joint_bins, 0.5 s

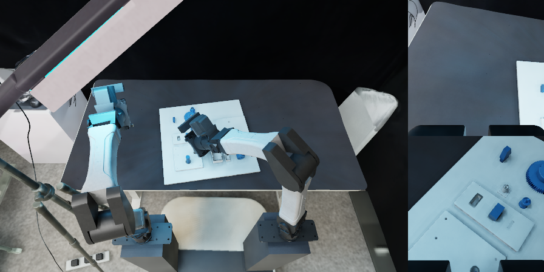R joints 45 105 64 -8 0 0, 307 60 46, 46 45 -77, 71 -70 0, 10. L joints 12 73 65 -36 0 0, 329 317 197, 70 15 -70, 21 -98 0, 0. Camera -194 41 917, 55 -1 -84, -2 -100 0

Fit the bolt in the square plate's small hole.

128 141 154 108 128 128 0 128 128 128 128 128 128 0
